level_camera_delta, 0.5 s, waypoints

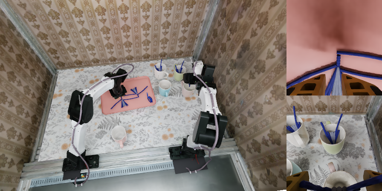R 281 753 624, -13 57 81, 99 2 15, 63. L -178 909 576, -2 98 18, 91 -5 42, 16. Camera 961, -2 84 54, 100 2 0

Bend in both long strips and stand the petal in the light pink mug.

R505535500497504503496 L504513510505503505499
